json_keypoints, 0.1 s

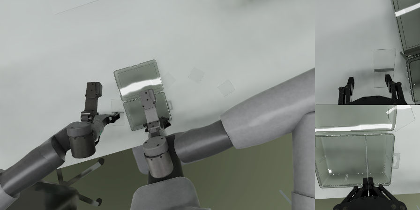R 201 -30 71, 9 0 -100, -1 -100 0, 1. L 262 149 40, 0 0 -100, -27 -96 0, 65. Camera 381 -93 762, -19 7 -98, -29 -96 -1
{"right": {"points": [189.9, -29.9, 190.4, 200.7, -19.3, 70.8, 200.5, -40.5, 70.8]}, "left": {"points": [261.4, 148.7, 160.3, 250.5, 107.9, 40.2, 273.1, 189.7, 40.4]}}

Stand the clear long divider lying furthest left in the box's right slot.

{"right": {"points": [191.3, -30.0, 187.5, 200.9, -20.1, 67.9, 200.8, -40.1, 67.9]}, "left": {"points": [261.6, 148.7, 159.4, 250.5, 108.1, 39.3, 273.6, 189.3, 39.4]}}
